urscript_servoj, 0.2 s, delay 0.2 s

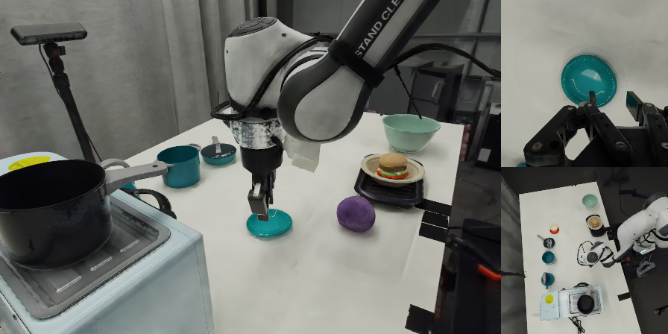R joints 1 16 6 -129 -22 146 6, 545 47 76, 5 -18 -98, -32 93 -18, 44. Camera 275 499 441, 49 -74 -46, -84 -54 -4
servoj([0.0221, 0.2853, 0.1083, -2.2518, -0.3780, 2.5438, 0.1128])
rq_move(126)

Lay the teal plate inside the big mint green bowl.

servoj([0.0287, 0.3753, 0.0837, -2.2530, -0.4241, 2.6469, 0.1516])
rq_move(128)
